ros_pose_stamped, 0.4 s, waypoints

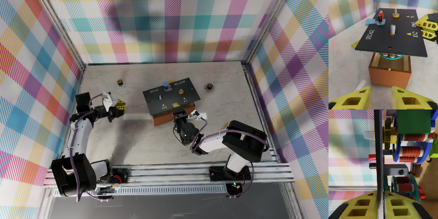R 296 -43 176, 97 23 -1, 0 -3 -100, 5. L 288 209 212, 44 -84 -31, -88 -47 1, 19. Camera -162 21 959, 49 -1 -87, -2 -100 -1
right_pose: {position: {x: 0.2961, y: -0.0426, z: 0.1762}, orientation: {x: -0.565, y: 0.432, z: -0.444, w: 0.545}}
right_gripper: {position: 0.0050}
left_pose: {position: {x: 0.2876, y: 0.2093, z: 0.2119}, orientation: {x: 0.694, y: -0.416, z: 0.503, w: 0.305}}
left_gripper: {position: 0.0195}

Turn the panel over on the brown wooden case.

right_pose: {position: {x: 0.2944, y: -0.0466, z: 0.1691}, orientation: {x: -0.557, y: 0.435, z: -0.438, w: 0.556}}
right_gripper: {position: 0.0000}
left_pose: {position: {x: 0.2876, y: 0.2093, z: 0.2118}, orientation: {x: 0.693, y: -0.416, z: 0.503, w: 0.305}}
left_gripper: {position: 0.0192}
